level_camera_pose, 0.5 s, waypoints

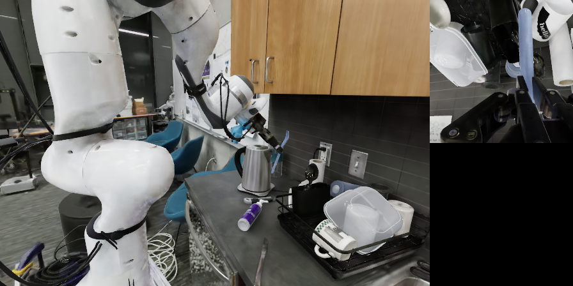R 239 213 750, 69 72 -3, -1 4 100, 13. Camera 519, 0 24 97, 100 1 0
R560553438569572497499504600013

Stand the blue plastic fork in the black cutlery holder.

R580555444587543475514527595000
